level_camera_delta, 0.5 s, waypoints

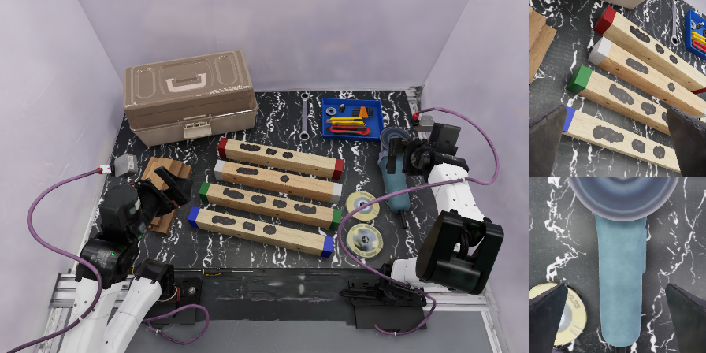R 399 816 515, 0 74 68, 100 1 -1, 90. L -235 694 379, 15 36 92, 85 -52 6, 91. Camera 947, -1 86 51, 100 2 0

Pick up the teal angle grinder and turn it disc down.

R507579485505499498501 L500500500500500500501
